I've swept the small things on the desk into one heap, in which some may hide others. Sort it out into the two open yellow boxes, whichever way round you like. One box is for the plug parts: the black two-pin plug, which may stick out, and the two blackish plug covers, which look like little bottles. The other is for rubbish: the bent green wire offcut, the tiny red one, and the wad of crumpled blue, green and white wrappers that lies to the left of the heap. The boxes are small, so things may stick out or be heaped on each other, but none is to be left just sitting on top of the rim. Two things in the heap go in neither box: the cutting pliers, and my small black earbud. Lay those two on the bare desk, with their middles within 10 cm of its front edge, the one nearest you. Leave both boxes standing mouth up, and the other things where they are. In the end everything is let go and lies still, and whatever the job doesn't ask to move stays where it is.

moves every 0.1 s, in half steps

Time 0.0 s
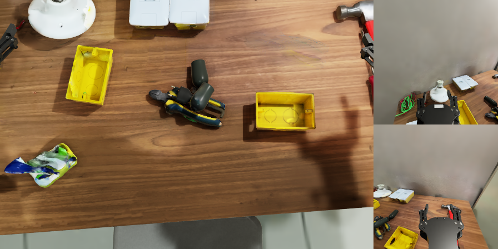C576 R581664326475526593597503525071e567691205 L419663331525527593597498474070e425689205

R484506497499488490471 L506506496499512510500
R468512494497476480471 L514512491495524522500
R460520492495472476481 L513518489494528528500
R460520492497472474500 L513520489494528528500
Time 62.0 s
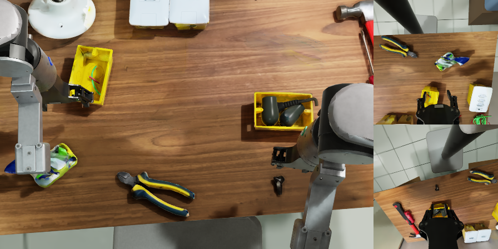C576 R543681274500600500402500519034e610589241 L443694303500600500400500497070e388599253

L492496462498538498500
L492496464500538498500
L492496466500538498500
L494496464500538498500
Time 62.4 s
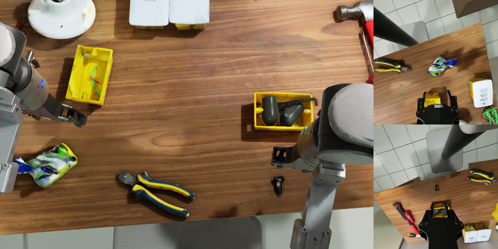C576 R543681274500600500402500519034e610589241 L440693296500600499403500526070e384601248

L494496466500538498500
L494498464500540496500
L494498462498540496500
L496498460498536498500
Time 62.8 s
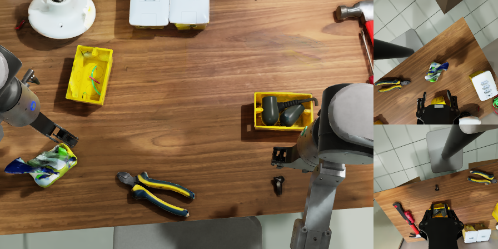C576 R543681274500600500402500519034e610589241 L438693290501600499415501552070e381604243

L501500476500522498500
L493496480500520502500
L493496480500522500500
L493496478498522500500
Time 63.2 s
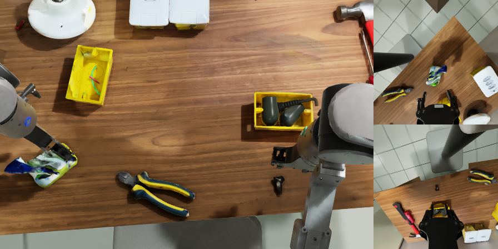C576 R543681274500600500402500519034e610589241 L437693286502600499424502565070e382597241

L495496484500514500500
L497496484500514500500
L497498482498516500500
L497498482498516500500
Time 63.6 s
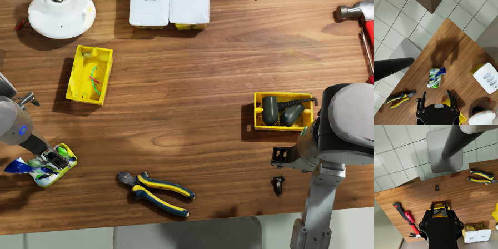C576 R543681274500600500402500519034e610589241 L436692284501600499431502573070e382594239

L497498484500516500500
L499498488500510500500
L500500492
L500500496
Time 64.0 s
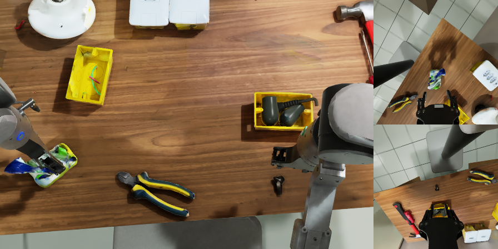C576 R543681274500600500402500519034e610589241 L436692282501600499436501577070e382594238

L502500496
L502500496
L502500496
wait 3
L498510496491500513500
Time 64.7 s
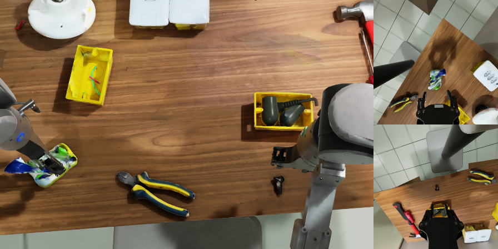C576 R543681274500600500402500519034e610589241 L436692282501600499436502577070e382594238

L496518494481502525500
L492532498485504525500
L492542498493504516500
L490550493496502506500e504530528
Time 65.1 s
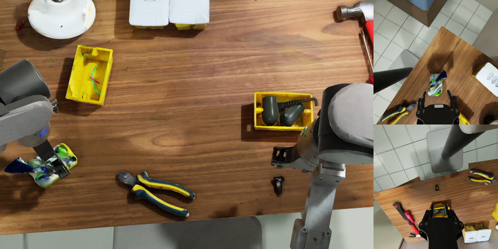C576 R543681274500600500402500519034e610589241 L435699281487599490437500577070e392588251

L492552492e487546515
L496544492
L498536494
L498520500500498500460
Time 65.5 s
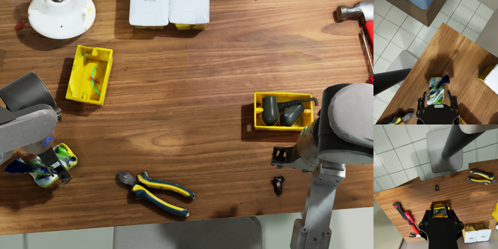C576 R543681274500600500402500519034e610589241 L434706279487599489437500577064e391594253

L498508500500498500460e494514500
L498502502500500500460e494512498
L500502500500500500461
L500500502500500500468
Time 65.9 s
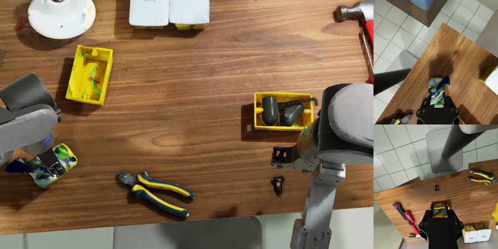C576 R543681274500600500402500519034e610589241 L434707279487598489437500577034e390595253

L500500502500500500468
L500500502500500500468
L500484502
L502468504
L507450516
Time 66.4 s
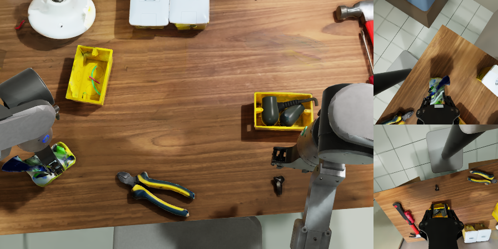C576 R543681274500600500402500519034e610589241 L434703280487598488436501577034e391593252

L509442524
L505448528
L503456526
L499474514
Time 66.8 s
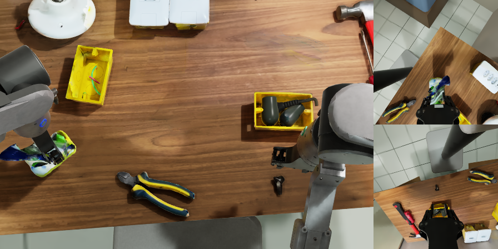C576 R543681274500600500402500519034e610589241 L436694283487599488436501577034e394586252

L496490508
hold
hold
hold
L507498524500488500490
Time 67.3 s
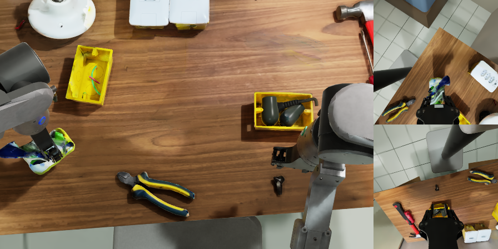C576 R543681274500600500402500519034e610589241 L436693284487599488435501576034e396584252

L516496545500476500490
L520498565502470502490
L520500569502468502490e542504542
L508500546500480502490e517514527
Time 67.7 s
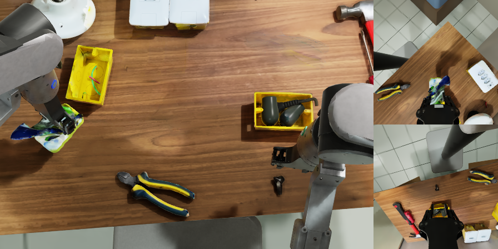C576 R543681274500600500402500519034e610589241 L440692296490599486421500561034e404583259

L514500543500480502490
L523500557500470500490
L511500548502480502490e521514525
L508502546500480502490e517520525
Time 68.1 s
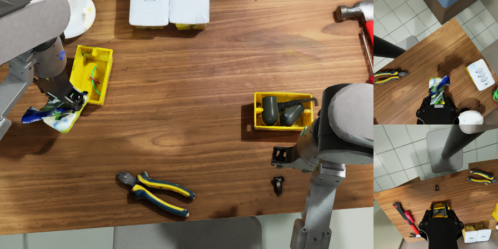C576 R543681274500600500402500519034e610589241 L443692305492599485412500548034e410584264

L525500553498470498490
L514500545502480502490
L509500548502480504490e523518523
L517500555498470500490e532526528
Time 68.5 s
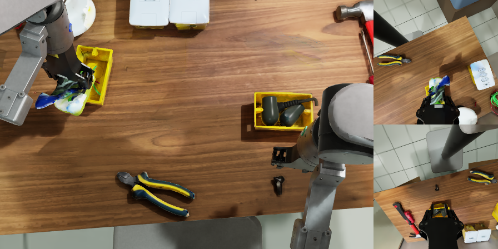C576 R543681274500600500402500519034e610589241 L447691314495598483405501530034e416586269

L516502543500480500490
L508510536502484502490
L512514535500476502490e519526521
L507510528500482502490
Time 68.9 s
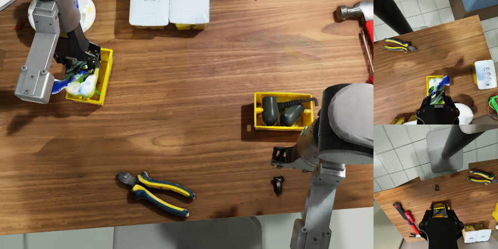C576 R543681274500600500402500519034e610589241 L449692322497599483401500516034e421590273

L507520514
L504528506
L504530504e480544509
L504524502e474544507
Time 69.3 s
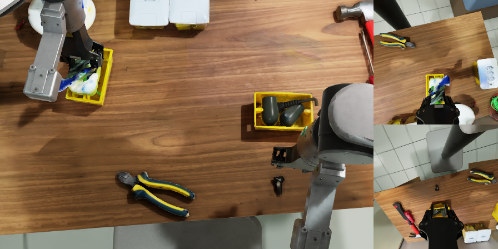C576 R543681274500600500402500519034e610589241 L450697324496599483401499515034e420595275

L508520502
L504512500
L500512502
L500514500e478534501
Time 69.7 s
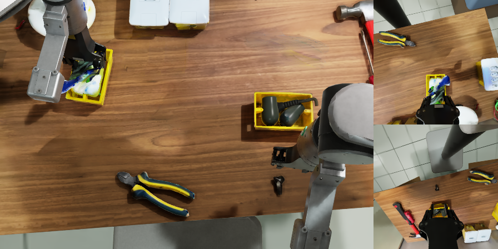C576 R543681274500600500402500519034e610589241 L450699324496599483401499515034e418599275

L502516498e474540501
L508516498
L504510498498500498535
L498504500500500500535
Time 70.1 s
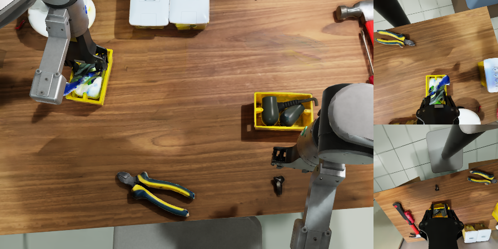C576 R543681274500600500402500519034e610589241 L450702324497598483401500515047e416603276

L500502500500500500530
L502502500500500498511
hold
hold
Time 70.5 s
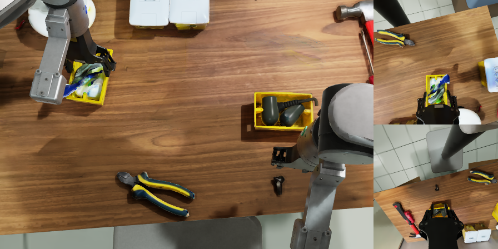C576 R543681274500600500402500519034e610589241 L451702324498599483401500515068e415603275

hold
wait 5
L500478502
L500454502
L496424508
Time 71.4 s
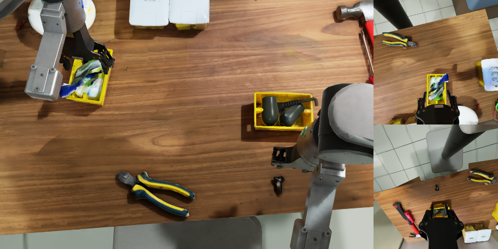C576 R543681274500600500402500519034e610589241 L451698324499598482401501514068e415601275

L495410510e477488485
L481408511512502497500e442492469
L474410507519500485500
L468424506521500485500
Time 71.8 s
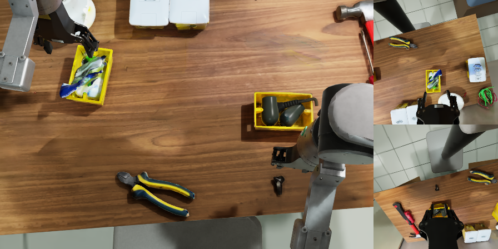C576 R543681274500600500402500519034e610589241 L446680326502600491401504515068e405598268

L472442502519500487500
L486468499512500493500e470482470
L498486500e495482488
hold
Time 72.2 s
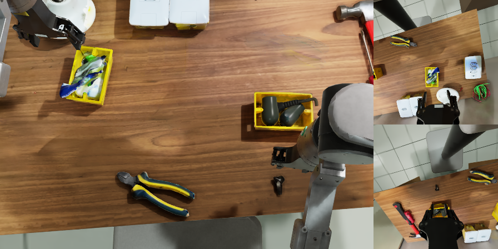C576 R543681274500600500402500519034e610589241 L443674326507600498401507515068e399595262

hold
hold
hold
hold
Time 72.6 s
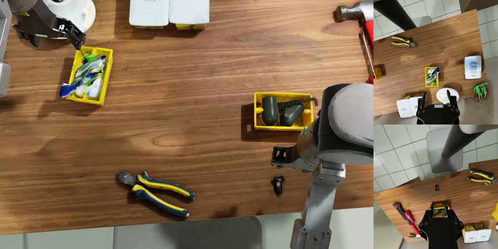C576 R543681274500600500402500519034e610589241 L443674326506600498401507515068e399595262

hold
hold
hold
hold
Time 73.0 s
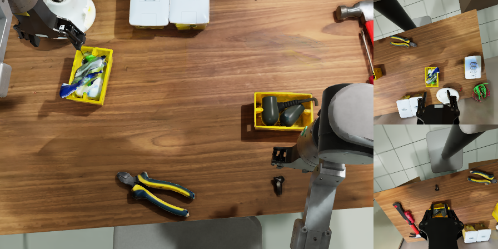C576 R543681274500600500402500519034e610589241 L443674326506600498401507515068e399595262

hold
hold
hold
hold
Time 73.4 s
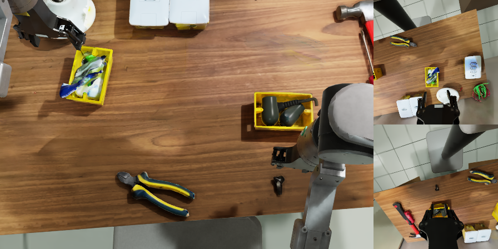C576 R543681274500600500402500519034e610589241 L443674326506600498401507515068e399595262

done
